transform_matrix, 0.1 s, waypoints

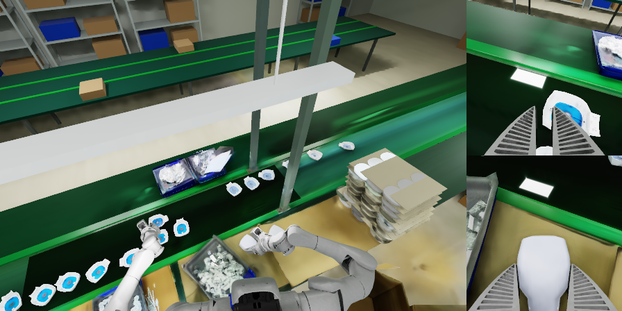R 391 -64 27, 36 34 -87, 69 -72 0, 80. L 545 538 59, 65 37 -66, 58 -81 12, 24. Camera -113 58 1300, 69 -5 -72, -9 -100 -2
right matrix: 0.628 0.690 0.359 0.391 0.598 -0.724 0.345 -0.064 0.498 -0.002 -0.867 0.027; gripper: 0.080
left matrix: 0.490 0.577 0.653 0.545 0.463 -0.807 0.366 0.538 0.739 0.123 -0.663 0.059; gripper: 0.024

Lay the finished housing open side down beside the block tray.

right matrix: 0.629 0.692 0.355 0.391 0.597 -0.722 0.350 -0.064 0.499 -0.008 -0.867 0.027; gripper: 0.119
left matrix: 0.490 0.572 0.658 0.548 0.464 -0.810 0.358 0.540 0.738 0.130 -0.662 0.052; gripper: 0.026
